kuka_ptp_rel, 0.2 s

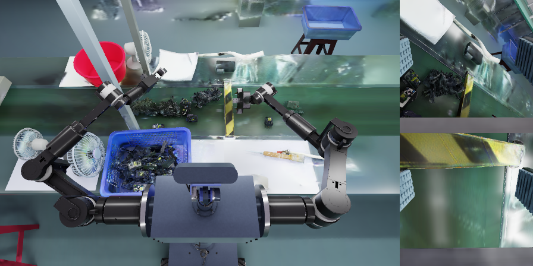R joints -8 68 -56 69 51 -52, 716 -210 134, 58 12 -81, 81 0 58, 81. L joints -16 33 -100 111 -46 89, 667 216 412, 84 -29 -46, 17 -67 72, 82. Camera -140 7 1266, 49 1 -87, 0 -100 -1

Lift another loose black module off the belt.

R: GRIP(84.0)
L: PTP_REL {A1 5.10, A2 10.75, A3 9.11, A4 3.36, A5 -3.13, A6 5.26}
L: GRIP(84.4)
